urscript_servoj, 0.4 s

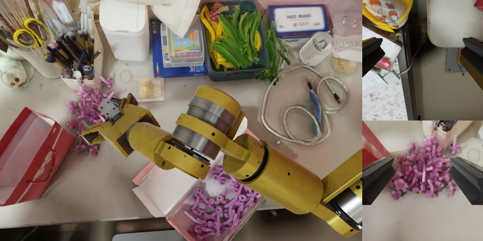R joints -28 92 43 -66 32 73 21, 539 95 159, 44 46 -77, 66 -75 -7, 69. L joints 34 50 -63 -114 -79 136 -68, 339 482 150, -3 0 -100, -3 -100 0, 91. Camera 332 -49 774, 28 -8 -96, -6 -100 6
servoj([-0.4968, 1.5994, 0.7462, -1.1435, 0.5568, 1.2821, 0.3695]) # right
rq_move(60) # right
servoj([0.5955, 0.8690, -1.0922, -1.9853, -1.3723, 2.3658, -1.1921]) # left
rq_move(0) # left

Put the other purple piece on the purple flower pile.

halt
